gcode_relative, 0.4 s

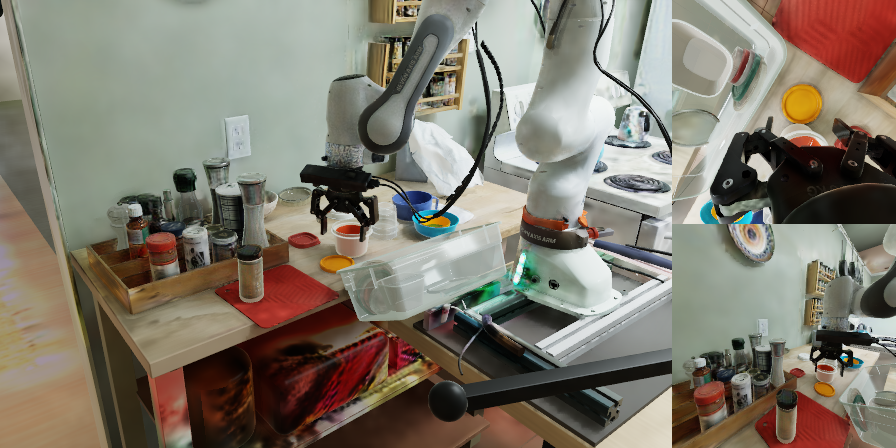R 299 310 65, -1 5 -100, 86 51 2, 87. Camera -598 973 572, 75 -54 -39, -58 -81 0

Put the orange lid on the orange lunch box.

G91 G1 X-0.3 Y2.2 Z-10.7 A0.1 B0.1 C-0.1 S87.2
